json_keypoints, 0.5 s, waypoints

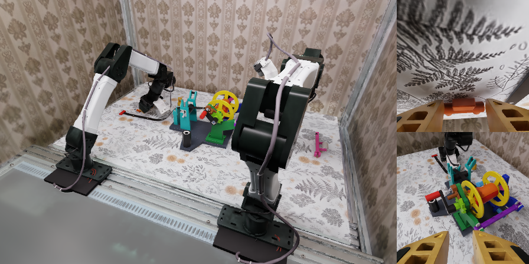R 267 -202 271, 41 79 -45, 89 -46 1, 21. L 439 325 17, 2 51 -86, -99 10 3, 39. Camera -405 -304 598, 76 31 -58, 38 -92 0
{"right": {"points": [217.2, -297.5, 325.5, 248.4, -193.1, 271.3, 284.7, -211.8, 271.6]}, "left": {"points": [436.6, 264.3, 120.8, 410.0, 328.2, 18.4, 468.5, 322.3, 16.4]}}

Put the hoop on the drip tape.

{"right": {"points": [217.2, -297.4, 325.4, 247.8, -192.7, 271.2, 284.8, -211.6, 271.4]}, "left": {"points": [433.8, 273.6, 125.4, 414.5, 336.7, 21.1, 471.7, 328.2, 21.4]}}
